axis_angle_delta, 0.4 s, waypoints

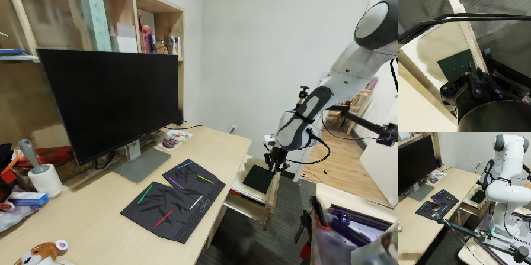R 307 -399 -27, 1 1 -100, -93 36 0, 21. Camera 277 390 526, 49 -75 -45, -82 -57 6

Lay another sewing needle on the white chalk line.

position: 0.4 -1.1 -0.8; rotation: -0.53 0.19 0.83 1.5; gripper: 2.1
